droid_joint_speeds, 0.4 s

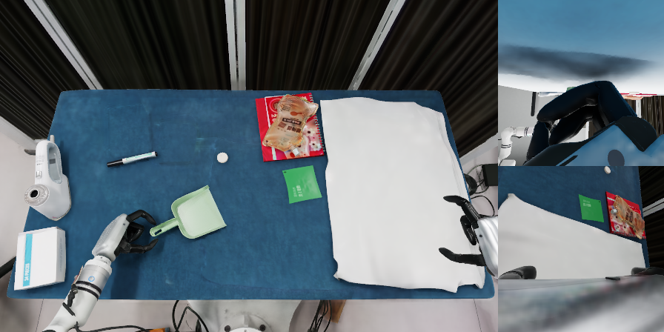R joints 5 -59 1 -90 -93 86 13, 329 -402 203, 39 63 -68, 85 4 53, 100, tips -30 73 137, -36 156 139, -42 82 97, -58 80 89, -63 82 58. L joints 22 -113 -63 -90 49 -4 54, 344 233 29, 20 -87 -44, 97 24 -3, 37, tips 8 90 123, 23 120 145, 29 81 92, 42 78 76, 60 72 74. Camera 190 -3 854, 38 0 -93, 1 -100 0

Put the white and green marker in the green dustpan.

[0.00, 0.00, 0.00, 0.00, 0.00, 0.00, 0.00, 0.00, 0.000, 0.000, 0.000, 0.000, 0.000, 0.000, 0.000, 0.000, 0.000, 0.000, 0.000, 0.000, 0.000, 0.000, 0.000, -0.52, 0.78, 0.50, -0.60, -0.49, 1.05, -0.17, 0.52, 0.001, -0.002, 0.003, 0.000, 0.003, 0.001, 0.000, 0.000, 0.000, 0.000, 0.000, 0.000, 0.000, 0.000, 0.000]
